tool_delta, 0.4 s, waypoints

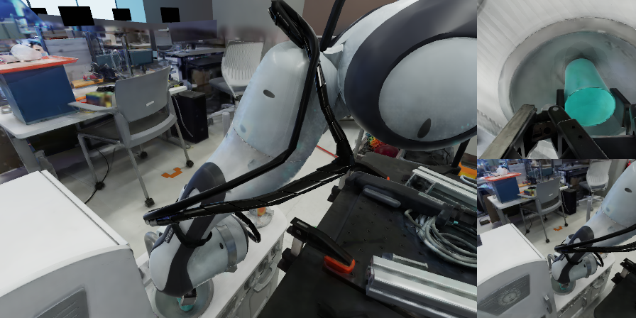R -143 634 370, -20 98 -6, 24 -1 -97, 49. Camera 642, 0 52 86, 100 0 0

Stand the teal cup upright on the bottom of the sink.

R501495509501500501459
